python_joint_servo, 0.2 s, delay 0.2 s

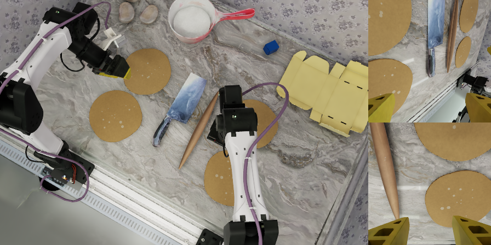R joints 31 105 94 -80 0 29, 290 -128 142, -1 -1 -100, 4 -100 1, 42. L joints 8 101 82 -80 46 12, 311 237 162, 2 -72 -70, 3 -70 72, 70. Camera 104 -94 1062, 18 10 -98, 48 -88 0
right.servo_j([0.541, 1.835, 1.649, -1.389, 0.000, 0.509])
right.gripper.move(0.042)
left.servo_j([0.145, 1.767, 1.438, -1.389, 0.796, 0.208])
left.gripper.move(0.070)

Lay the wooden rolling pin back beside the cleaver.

finish()
